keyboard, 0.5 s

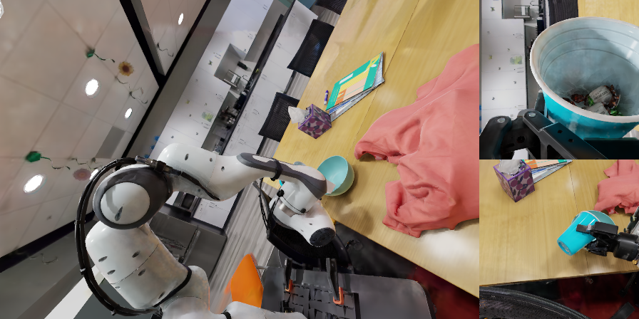R -264 410 666, -6 9 99, -1 100 -9, 80. Camera 568, -40 22 89, 48 88 0

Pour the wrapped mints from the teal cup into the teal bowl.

> d17 r4 s4 k1 e1 j14
